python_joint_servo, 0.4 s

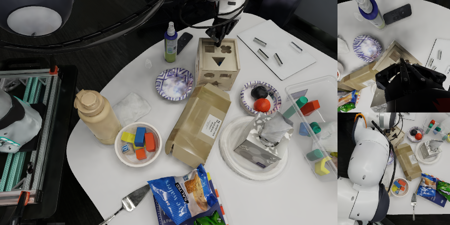R joints -2 46 27 -79 -23 121 88, 695 233 159, 1 0 -100, 84 54 1, 0. Camera 479 -322 739, 3 45 -89, 100 -7 0
arm.servo_j([-0.026, 0.803, 0.480, -1.383, -0.404, 2.108, 1.532])
arm.gripper.move(0.000)

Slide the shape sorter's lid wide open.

arm.servo_j([-0.001, 0.862, 0.467, -1.326, -0.411, 2.104, 1.541])
